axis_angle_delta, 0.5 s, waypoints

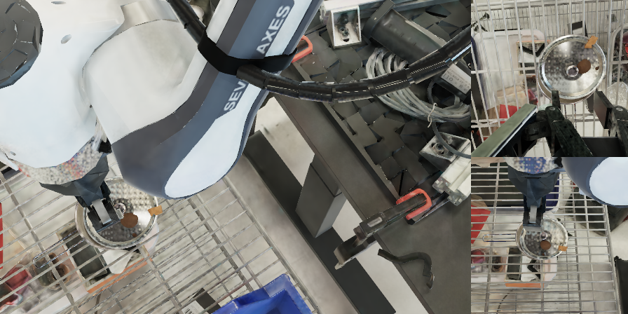R 617 -44 112, 1 0 -100, 0 100 0, 42. Camera 582 225 807, -18 -31 -93, -87 49 0

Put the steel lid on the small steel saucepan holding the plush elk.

position: -0.3 0.2 0.2; rotation: 0.13 0.99 0.11 0.4; gripper: 4.2
